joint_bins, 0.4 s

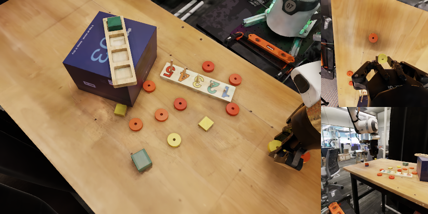R joints 13 17 15 -113 -9 128 102, 540 265 79, 0 -3 -100, 94 35 -1, 35. Camera 830 208 556, -30 -35 -89, -75 66 0

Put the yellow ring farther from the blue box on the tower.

137 121 132 118 128 130 148 0
